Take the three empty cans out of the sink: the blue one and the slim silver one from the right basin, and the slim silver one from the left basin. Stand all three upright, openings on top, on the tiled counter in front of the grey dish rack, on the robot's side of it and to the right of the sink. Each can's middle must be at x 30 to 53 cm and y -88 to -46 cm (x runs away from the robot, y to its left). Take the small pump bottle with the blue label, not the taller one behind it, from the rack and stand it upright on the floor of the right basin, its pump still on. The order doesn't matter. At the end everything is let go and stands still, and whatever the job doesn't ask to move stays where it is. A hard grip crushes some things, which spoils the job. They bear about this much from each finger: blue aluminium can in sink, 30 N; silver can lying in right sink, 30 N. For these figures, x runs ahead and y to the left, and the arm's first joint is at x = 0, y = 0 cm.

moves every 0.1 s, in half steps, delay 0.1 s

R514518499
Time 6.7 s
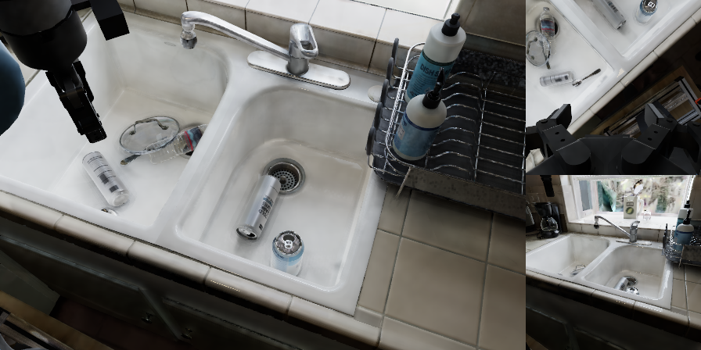C558 R442614344500600501545501411085

R528534498
R556570495500512500500
R572594494500524502500
R587614493500554502500
R587616493498576502500
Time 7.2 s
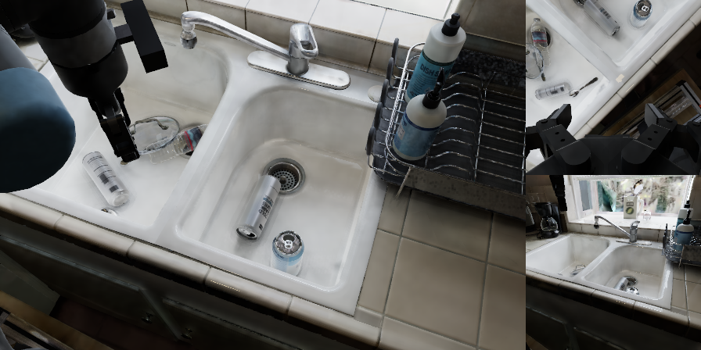C558 R455629344501600502532501405085

R585614491498592502500
R585614491498592502500
R585612491500592502500
R585614491500594502500
R583612490500594504500
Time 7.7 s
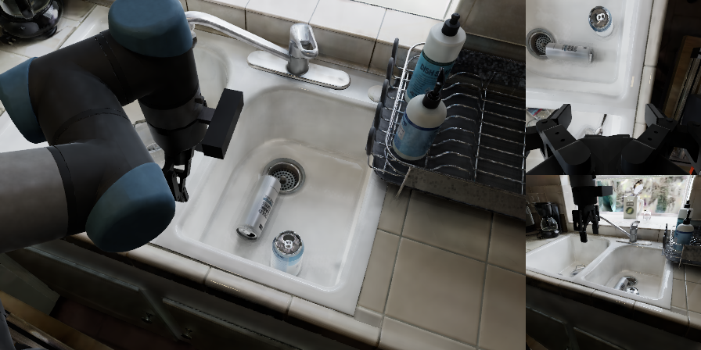C558 R475654342501600501460501408085

R583612490500594504500
R585610491500592502500
R585610489498592502500
R583608490498586502500
R581604490498580502500
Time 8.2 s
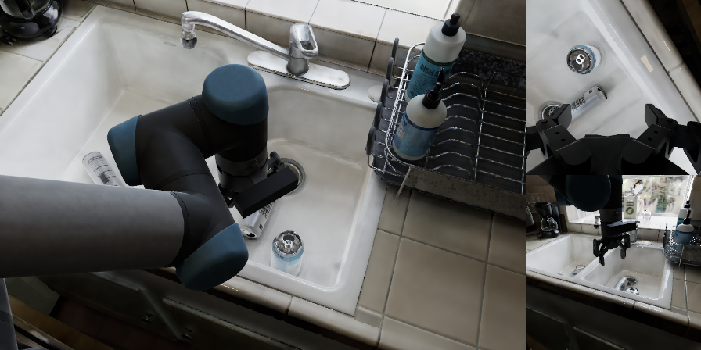C558 R495678341500600500409500458085

R575594492500554502500
R569586492500530502500
R554574493500510502500
R542566494
R526548495
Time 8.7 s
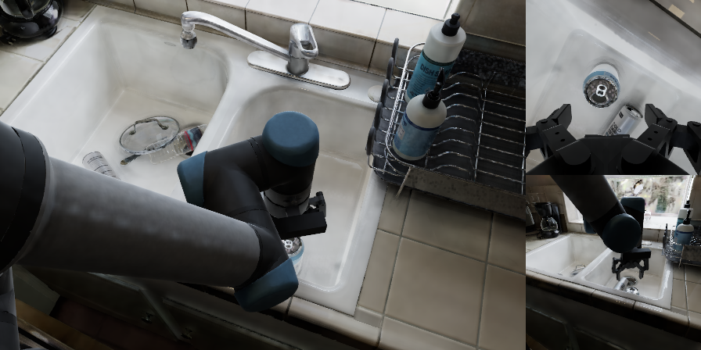C558 R510696340500600500401500483085

R518538497
R508520498
R502512498
hold
R498502498
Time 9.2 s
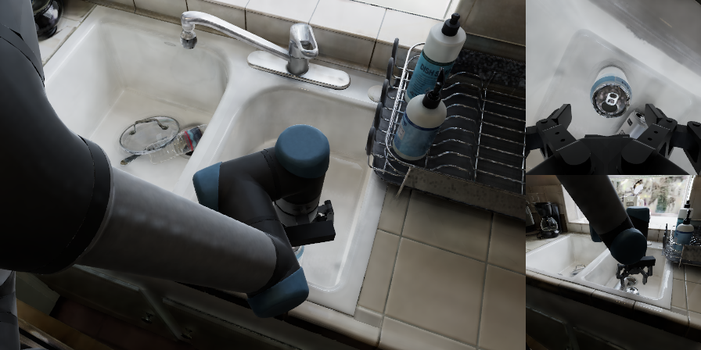C558 R513701339500600500401500483085

R498504498
R496504498
R498502498
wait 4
R498516498
R496532498
R496552496
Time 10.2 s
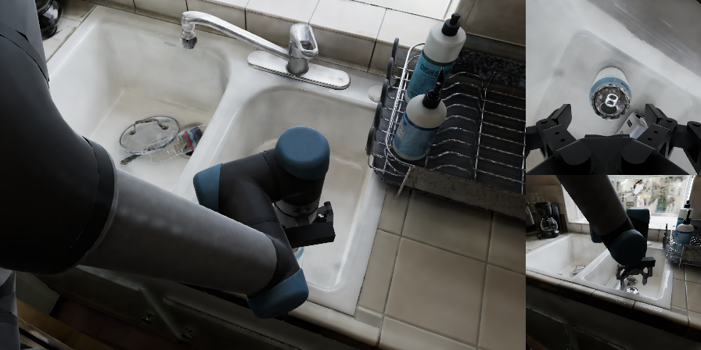C558 R512703339500600500401500483085

R496560496
R498558498
R498550500
R498536500
R498530500
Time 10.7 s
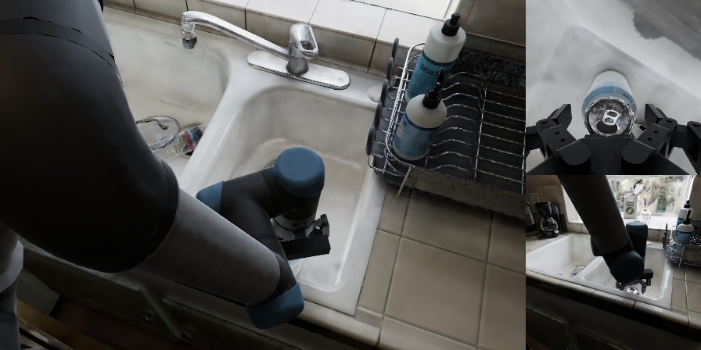C558 R512715339500600500401500483085

R498516500
R498510500
R500502500500498500475
R500500500500498500475
R500500500500500500476
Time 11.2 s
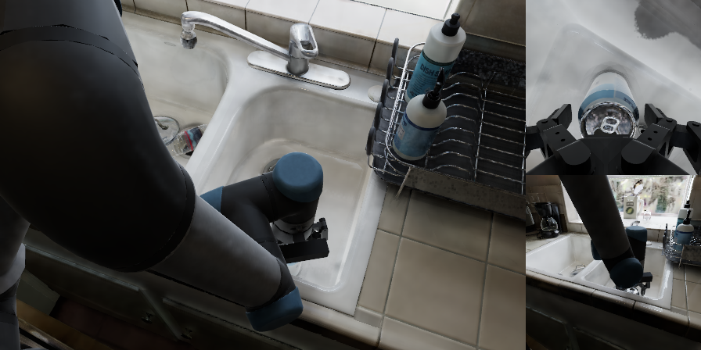C558 R512716339500600500402500482069

R500500500500502500490
hold
hold
R500482500
R500464500
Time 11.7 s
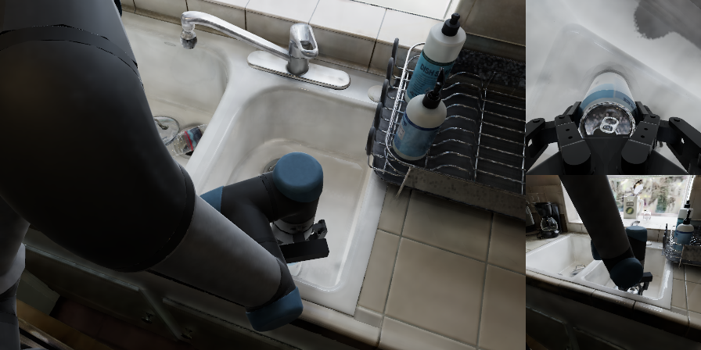C558 R512716339500600500401500483060

R500426502
R500402502
R500374506
R501368510
R503390510
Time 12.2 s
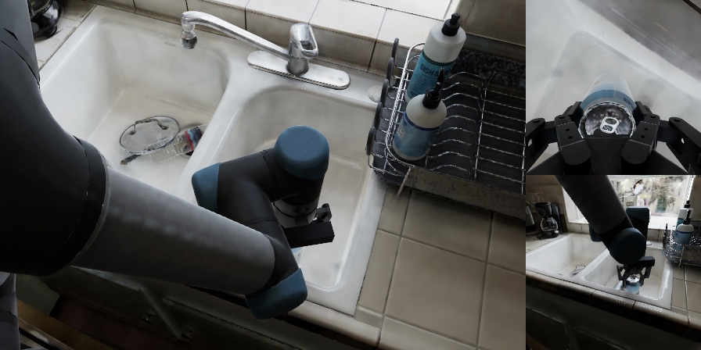C558 R512694339499600500401499483060

R504418508
R502458506
R502480504
R500496502
hold
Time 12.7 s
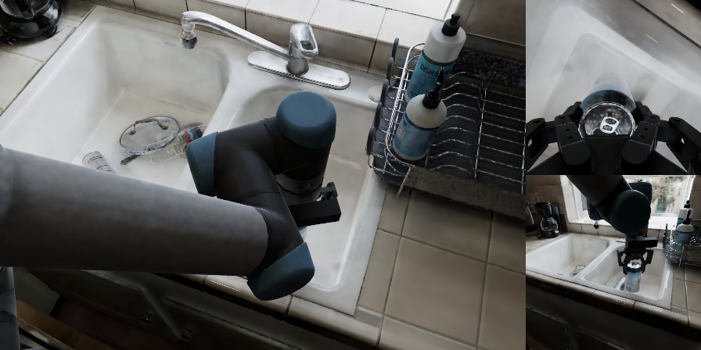C558 R512684340500600500401500483060

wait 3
R502478504
R502458506
R512416509
R518390509
R560384505500512498500
R594400499500524498500
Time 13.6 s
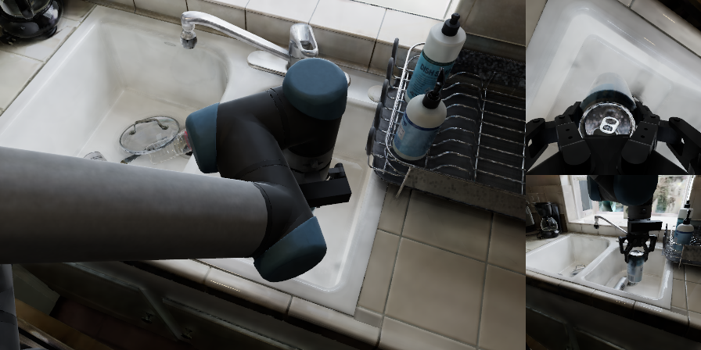C558 R516666342500600500401500484060

R631430491500534500500
R639450485500536500500
R646476476500538500500
R646488470500538500500
R636506463500536502500
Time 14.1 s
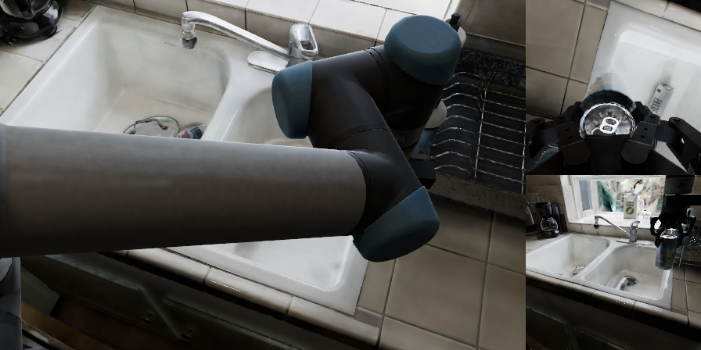C558 R547655338501600500401501513060

R628516461500534502500
R604532464500528500500
R590542469500524500500
R557554479500514500500
R541558486500508502500
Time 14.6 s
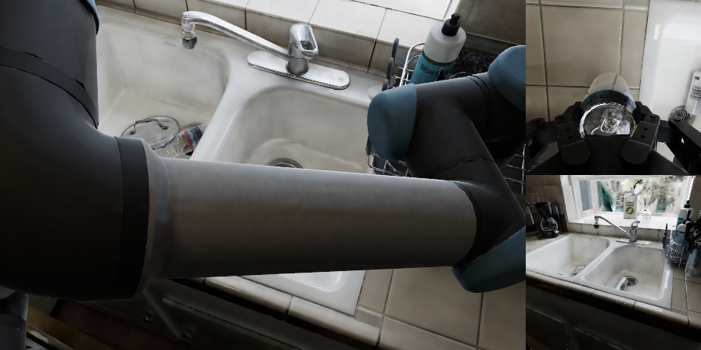C558 R570661331500600500406500533060

R518552493
R512542495
R506524496
R502514496
R500508496
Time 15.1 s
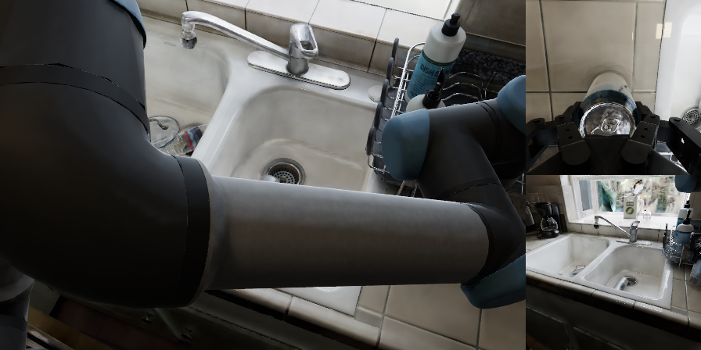C558 R573668330500600500406500534060

R500506496
R500506498
R500506498
R500504498
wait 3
R500502500500500500525
R500502500500500500525
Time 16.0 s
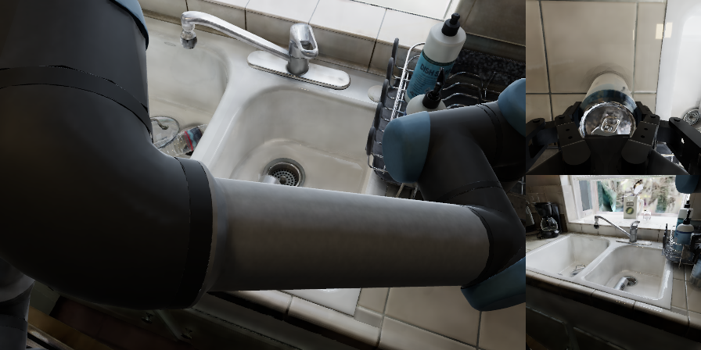C558 R573668330500600500406500534060

R500500500500500500525
R500500500500500500512
R498478500
R498458502
R490412505
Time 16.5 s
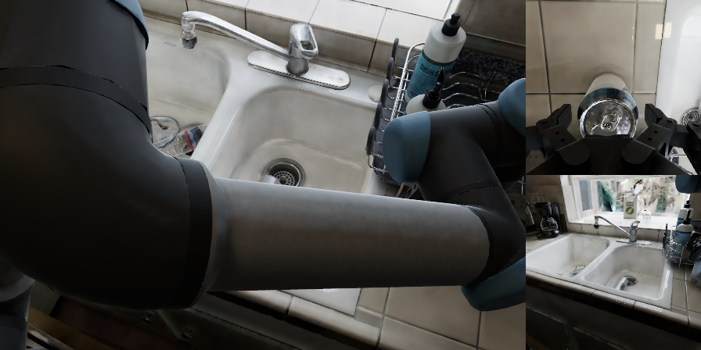C558 R572666330499600500406499534085

R483382511
R442404533
R409450553502502496500
R382514566
R382542566
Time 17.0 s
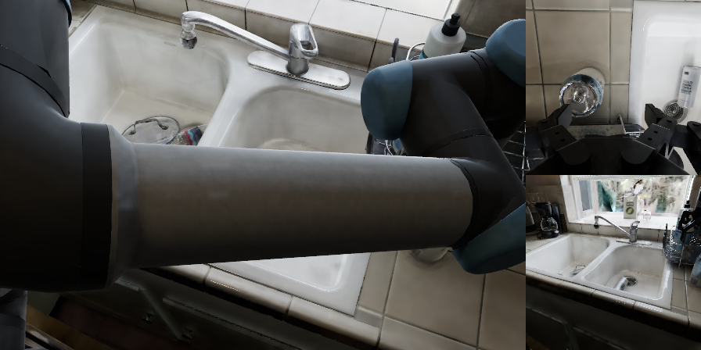C558 R558653337500600500406500535085

R382568564502502498500
R382568564
R389578560504502498500
R393584560
R399596557504502498495
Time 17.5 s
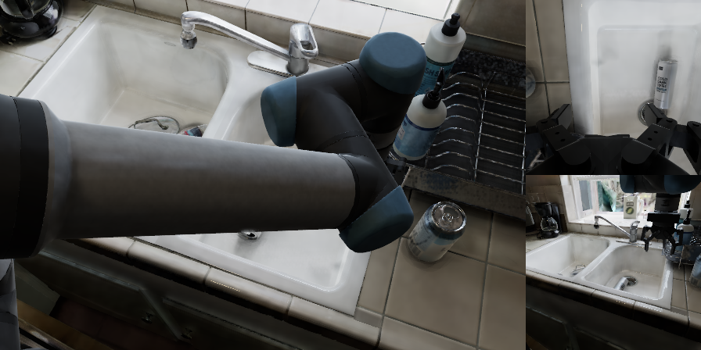C558 R532671351500600502407499536085

R401600555502502498495
R403606551502502498495
R403606551
R409604549
R415600546
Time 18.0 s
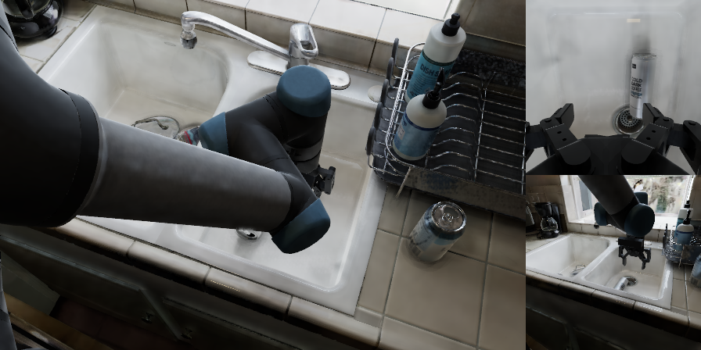C558 R510695362501600503407500537080

R430590538
R438582531
R457570524
R467564516
R479546511
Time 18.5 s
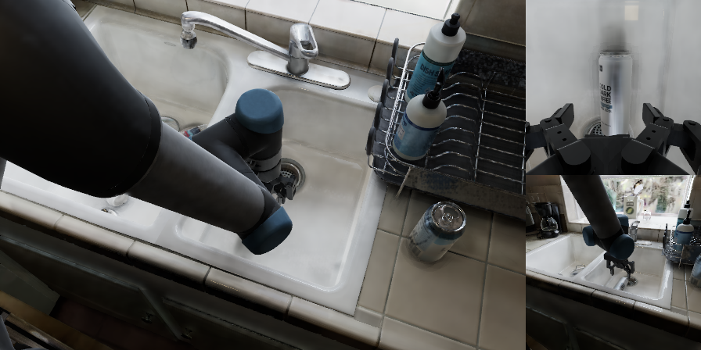C558 R498714369501600503407500537080

R484536507
R492516506
R496508502
hold
hold
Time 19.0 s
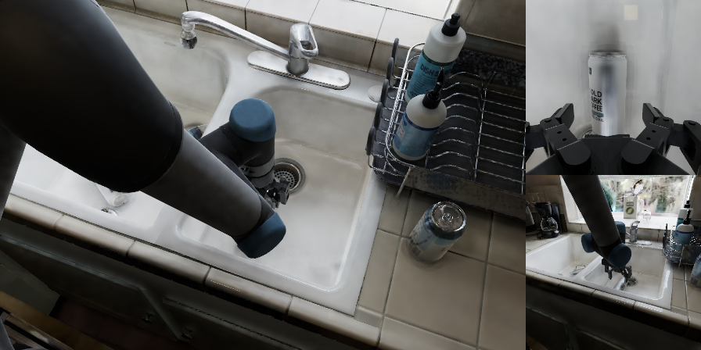C558 R495718370501600503407500537080

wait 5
R502516500
R502534498
R500556496
R500564494502500500500
R500562494
R502554496
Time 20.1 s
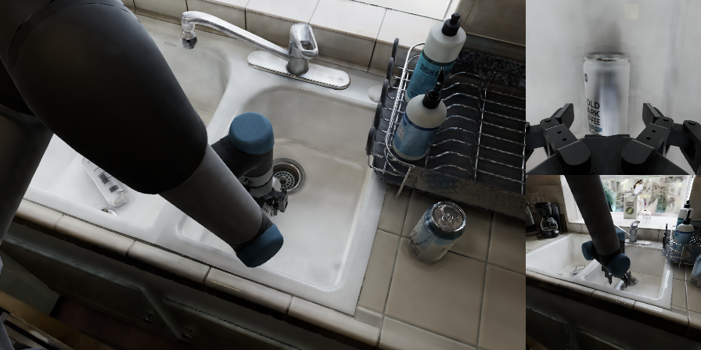C558 R495729369501600504407500537080

R502538498
R502530498
R502516498
R502510500
R504502500500500500474
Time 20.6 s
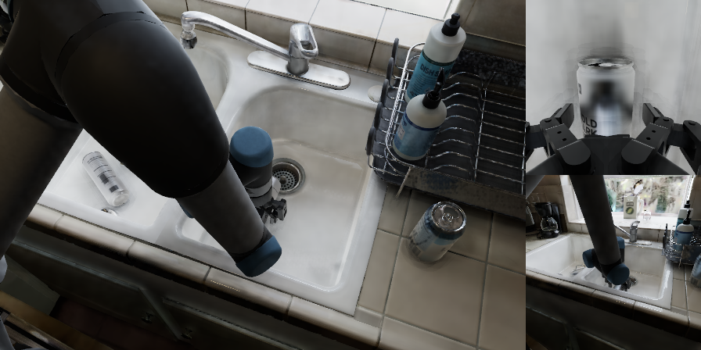C558 R495735369501600504407500537080

R502500500500500500474
R502500500500500500475
R502500500500500500489
hold
hold
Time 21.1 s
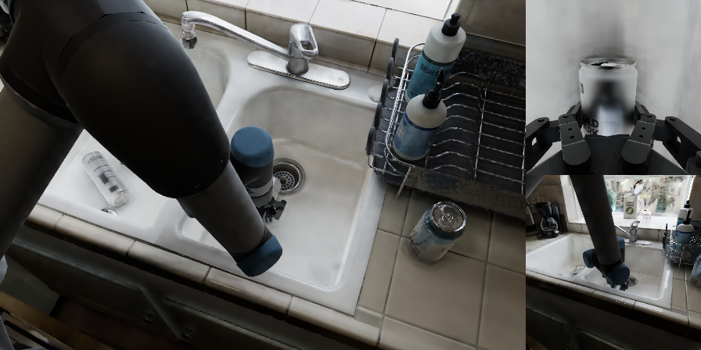C558 R495735369501600504407500537053

hold
R500482498
R502466498
R508430494
R517406491
R532388472502496496500
R544390458502490494500
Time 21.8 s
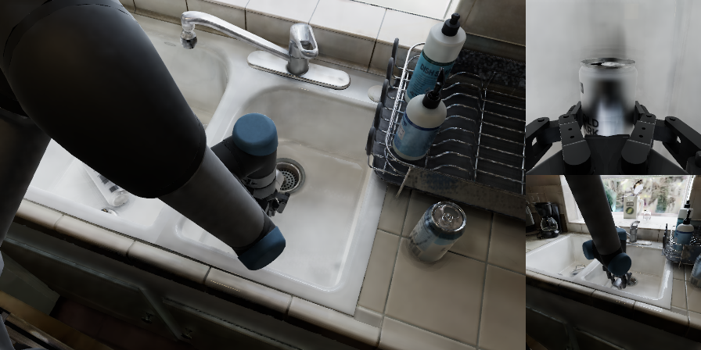C558 R498720367501600504407500536053

R542416456505486490500
R534438468503484490500
R517472483502490494500
R508484492
hold
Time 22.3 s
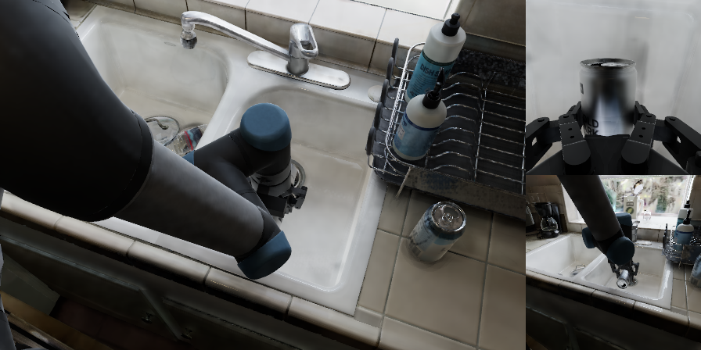C558 R505708360506600506404504528053

hold
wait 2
R511484491502492494500
R521468479503482488500
R542440458505460472500
R555422447506446462500
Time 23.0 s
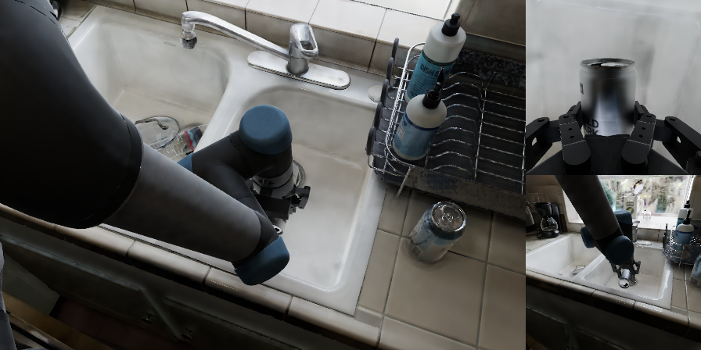C558 R508703357512599509402510518053

R568404436505432452500
R572400434501430448500
R574398430493430444500
R574398430489432441500
R574402430485436439500
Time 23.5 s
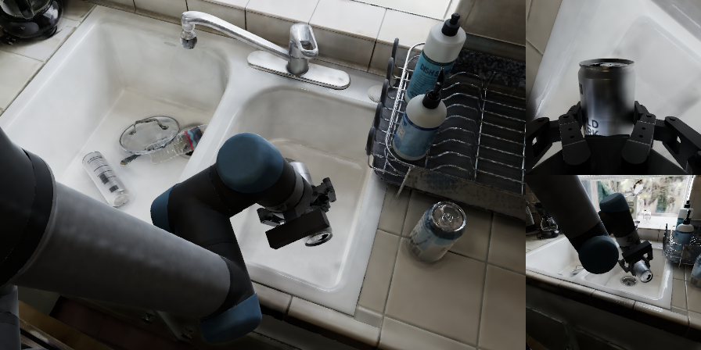C558 R524681341543588523419548466053

R576408428483438439500
R582424422477442437500
R588434419473444434500
R593448415468450432500
R595454413466454432500
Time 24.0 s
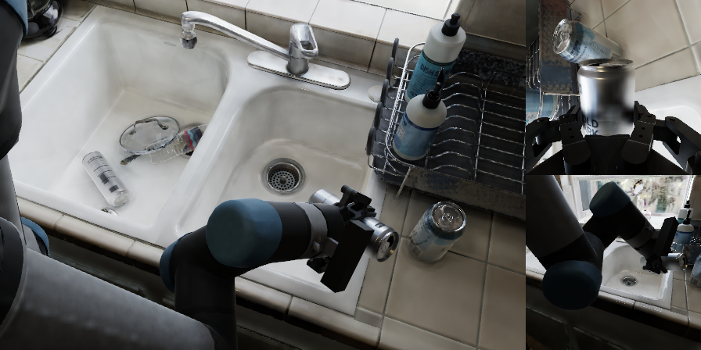C558 R544663324568564535475566429053

R599460413462460430500
R603460415460462430500
R610468426458468428500
R616476434456472428500
R619490448458480432500
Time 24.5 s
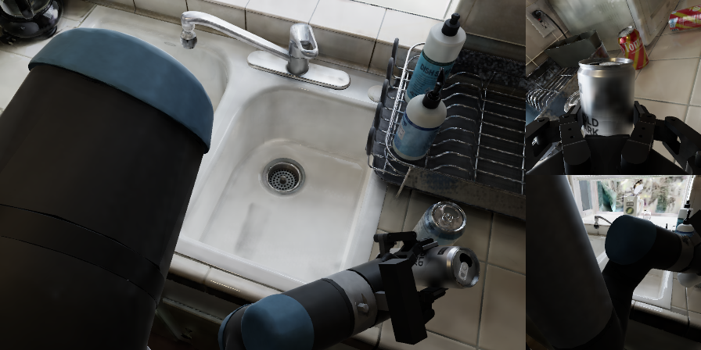C558 R568654305585532542529537412053

R619496456457484436500
R606514468467492450500
R594526471474494463500
R563544481487498481500
R545552486494498492500
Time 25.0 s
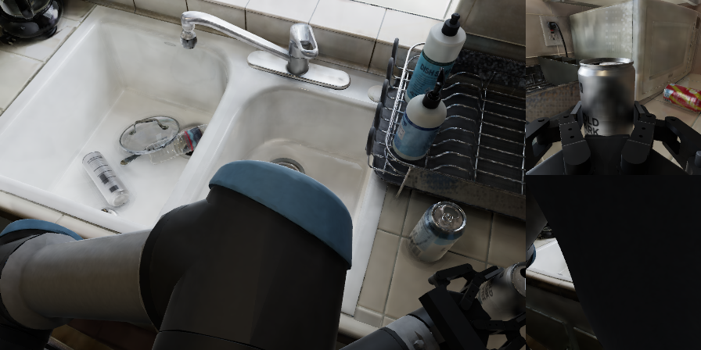C558 R591657297590509544544501410053

R520550495
R514542497
R504524500
R502512500
hold
